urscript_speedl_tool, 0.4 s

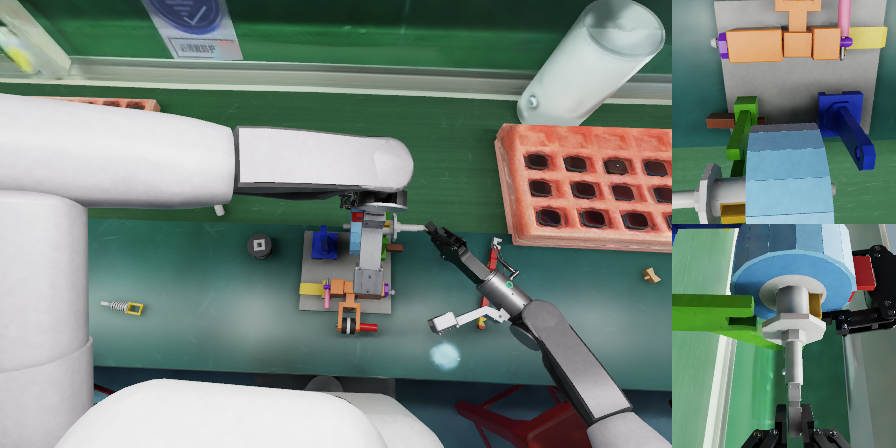R 189 669 224, -67 0 74, 0 -100 0, 10. L 56 634 259, 2 96 26, -100 0 5, 52. Camera 841, 0 94 33, 100 0 0

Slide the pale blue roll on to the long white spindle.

speedl(in_tool([0.008, 0.001, 0.010, 0.00, 0.00, 0.00]), a=5) # right
rq_move(255) # right
speedl(in_tool([-0.001, 0.001, 0.000, 0.00, 0.00, -0.01]), a=5) # left
rq_move(124) # left
